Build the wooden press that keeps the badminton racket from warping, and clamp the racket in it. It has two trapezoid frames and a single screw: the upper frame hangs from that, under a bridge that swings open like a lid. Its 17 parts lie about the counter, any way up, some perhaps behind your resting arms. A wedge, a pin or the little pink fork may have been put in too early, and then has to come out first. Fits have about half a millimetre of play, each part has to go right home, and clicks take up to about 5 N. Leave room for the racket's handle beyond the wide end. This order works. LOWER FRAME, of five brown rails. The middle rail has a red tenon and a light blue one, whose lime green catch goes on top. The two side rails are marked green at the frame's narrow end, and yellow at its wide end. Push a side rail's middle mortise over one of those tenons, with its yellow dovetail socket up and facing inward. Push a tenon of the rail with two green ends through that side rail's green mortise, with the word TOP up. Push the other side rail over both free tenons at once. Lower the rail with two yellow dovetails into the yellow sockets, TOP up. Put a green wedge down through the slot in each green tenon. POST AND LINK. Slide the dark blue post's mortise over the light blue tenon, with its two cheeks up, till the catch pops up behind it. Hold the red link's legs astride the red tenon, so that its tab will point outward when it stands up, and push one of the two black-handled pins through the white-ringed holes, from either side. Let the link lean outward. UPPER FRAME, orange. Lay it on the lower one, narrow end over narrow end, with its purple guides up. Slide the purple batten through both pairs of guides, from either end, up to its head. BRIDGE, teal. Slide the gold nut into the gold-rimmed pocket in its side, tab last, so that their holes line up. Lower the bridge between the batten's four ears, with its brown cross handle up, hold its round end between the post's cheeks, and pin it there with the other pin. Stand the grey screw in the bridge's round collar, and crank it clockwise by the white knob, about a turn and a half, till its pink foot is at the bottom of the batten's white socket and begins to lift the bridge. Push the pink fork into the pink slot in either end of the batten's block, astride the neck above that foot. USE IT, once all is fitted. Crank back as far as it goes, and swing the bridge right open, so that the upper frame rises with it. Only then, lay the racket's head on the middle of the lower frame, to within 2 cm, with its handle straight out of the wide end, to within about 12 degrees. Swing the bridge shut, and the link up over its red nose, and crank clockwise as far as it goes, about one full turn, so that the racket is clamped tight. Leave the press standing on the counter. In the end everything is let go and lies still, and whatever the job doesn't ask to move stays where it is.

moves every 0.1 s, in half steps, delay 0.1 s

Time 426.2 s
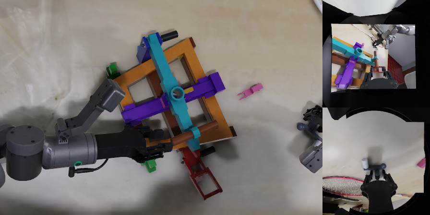C574 R634710295507599514421497562033e671604230 L536679277596525515529434431035e422615224

R502502500500500500480
R502502500500500500489
R502502500500500500489
R502502500500500500489
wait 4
R494462499498502504490
R486424500497502506490
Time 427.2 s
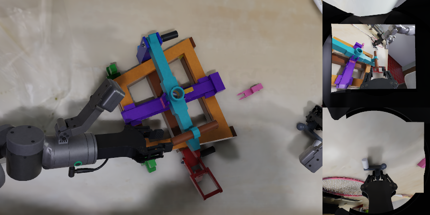C574 R634709294506599513422497562020e671604230 L536679277596525515529434431035e422615224

R463422512496508517490
R441444514495512527490
R463472510496508517490
R461476508494508517490
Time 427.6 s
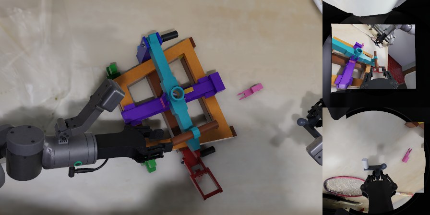C574 R626697295494599509427490567020e672602228 L536679277596525515529434431035e422615224

R444474504491512525490
R459478508494508519490
R459478508494508519490
R442474506491512527490
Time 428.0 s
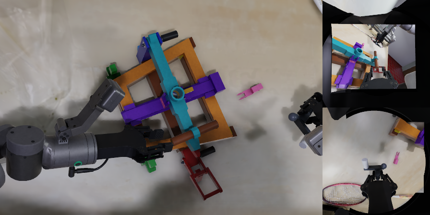C574 R617693295480598504434484573020e671602230 L536679277596525515529434431035e422615224

R456480507494508519490
R458480506494508519490
R440474504489512527490
R456480507492510519490
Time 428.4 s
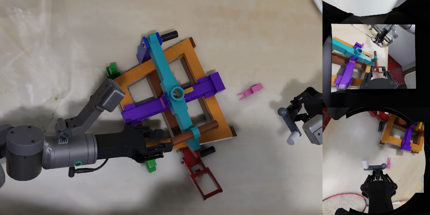C574 R606689296464593500443478579020e671602232 L536679277596525515529434431035e422615224

R458482506494510519490
R442474504491512527490
R456482505492508519490
R456482505492508519490
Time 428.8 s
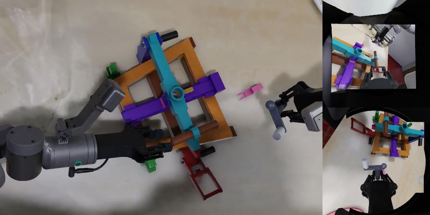C574 R596684296449586497453475585020e670603234 L536679277596525515529434431035e422615224

R440474506491512527490
R456480505494510519490
R458482502492510519490
R440474502489512527490
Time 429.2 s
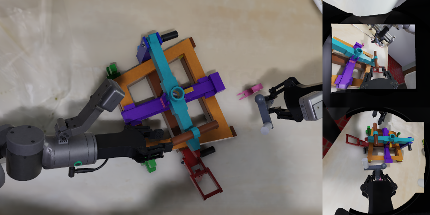C574 R586680297436577497464474589020e669604235 L536679277596525515529434431035e422615224

R456482503494508519490
R456482503494508519490e498522504
R440472504489512527490e497526506
R454482501492508521490
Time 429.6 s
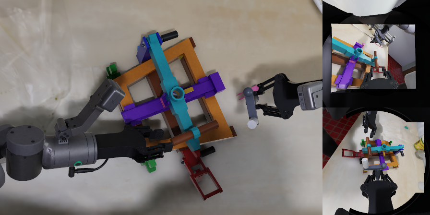C574 R576675298424565498475474593020e669606237 L536679277596525515529434431035e422615224

R456484501492508521490
R440472502489512527490
R454482501492508519490
R454482499492508521490
